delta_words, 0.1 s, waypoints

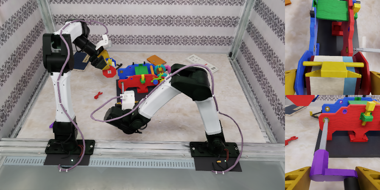R -68 734 716, -10 28 96, 99 0 10, 53. L -173 645 915, 69 72 -1, 11 -12 -99, 82. Camera 820, 0 69 73, 100 0 0

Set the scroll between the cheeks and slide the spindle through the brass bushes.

R right 1 down 3 near 2 tipnear 1 ccw 1 close 41 L right 1 tipaway 1 close 41
